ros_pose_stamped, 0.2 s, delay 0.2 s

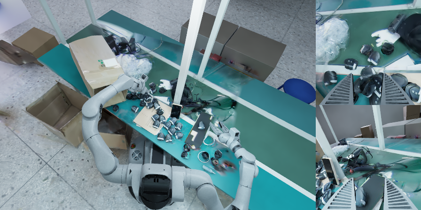R 435 -402 157, 86 35 -38, 27 -93 -24, 67. L 712 136 154, 52 -14 -84, -47 -87 -14, 67. Camera -160 -4 1347, 52 2 -85, 6 -100 2
right_pose: {position: {x: 0.4348, y: -0.4023, z: 0.1569}, orientation: {x: -0.828, y: -0.053, z: -0.529, w: 0.177}}
right_gripper: {position: 0.0672}
left_pose: {position: {x: 0.7116, y: 0.1361, z: 0.1541}, orientation: {x: 0.926, y: -0.251, z: 0.281, w: 0.001}}
left_gripper: {position: 0.0668}

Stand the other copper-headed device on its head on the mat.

right_pose: {position: {x: 0.4347, y: -0.4026, z: 0.1569}, orientation: {x: -0.828, y: -0.053, z: -0.529, w: 0.178}}
right_gripper: {position: 0.0691}
left_pose: {position: {x: 0.7756, y: 0.1108, z: 0.1103}, orientation: {x: 0.933, y: -0.024, z: 0.357, w: 0.028}}
left_gripper: {position: 0.0678}
